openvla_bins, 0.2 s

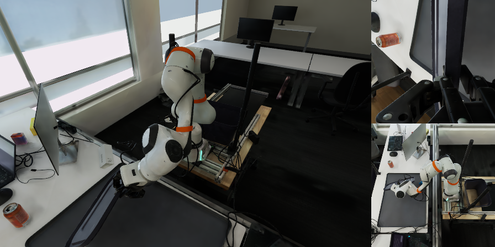R -256 271 762, -65 56 52, 74 63 24, 20. Camera 951, 0 -82 -58

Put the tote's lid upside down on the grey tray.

111 139 134 129 134 142 0
